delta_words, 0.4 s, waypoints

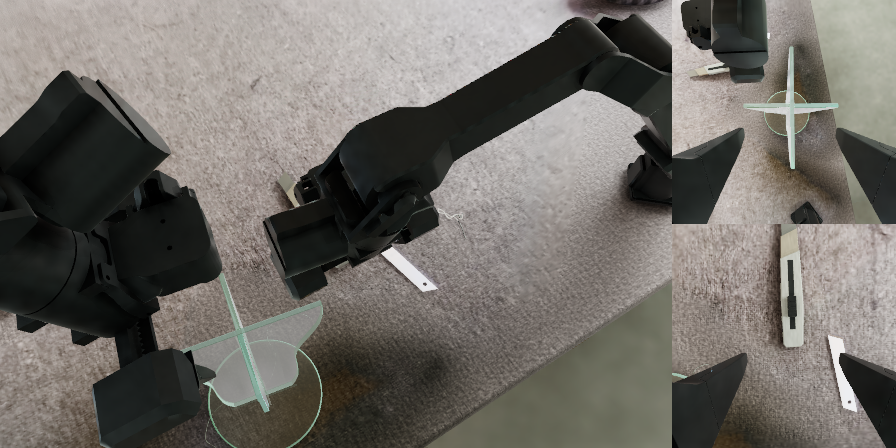R 13 609 334, -14 95 27, 87 -1 50, 86. L -117 421 168, 37 92 13, 36 -1 -93, 86. Camera 664, 0 85 52, 100 0 0

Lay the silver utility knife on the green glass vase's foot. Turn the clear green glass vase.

R left 8 down 3 away 15 ccw 1 close 9 L left 5 down 8 near 3 tipaway 0 close 13
